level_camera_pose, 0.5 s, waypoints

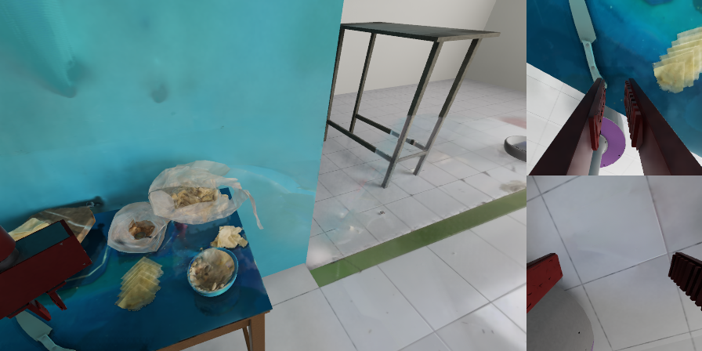R 379 993 54, -3 97 23, 100 3 1, 92. L -375 442 228, -12 99 10, 65 0 76, 15. Base. Camera 567, 0 57 82, 100 1 0
R595748264497597523600503501092 L406610307488599510565500576015 B500500500

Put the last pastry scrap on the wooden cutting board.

L424616321480596520581504559015 B500500503
